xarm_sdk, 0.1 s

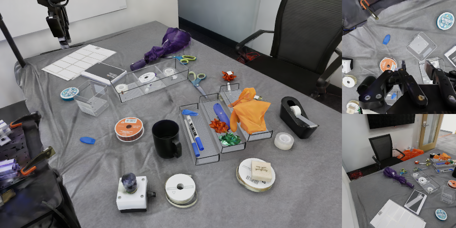R 379 -3 312, -5 -3 -100, 40 91 -5, 44. Camera 273 -745 601, 39 64 -66, 82 -57 -6
arm.set_servo_cartesian([378.9, -2.7, 312.1, -177.4, -2.2, 156.2])
arm.set_gripper_position(424)

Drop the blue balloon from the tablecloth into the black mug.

arm.set_servo_cartesian([362.4, -28.2, 286.2, -178.9, -2.1, 147.7])
arm.set_gripper_position(426)
